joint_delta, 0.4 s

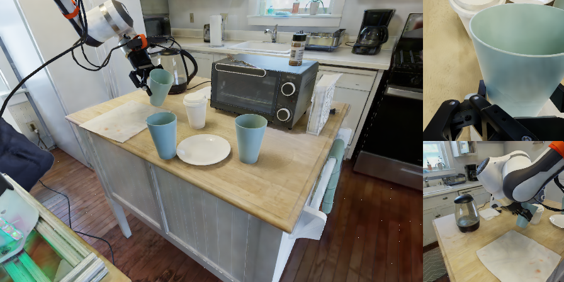R joints 1 31 21 -101 -45 104 -40, 582 63 122, -9 -61 -79, -99 12 1, 72. Camera 11 -564 405, 70 47 -53, 54 -84 -3

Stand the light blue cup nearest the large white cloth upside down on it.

R336422594381747765287460
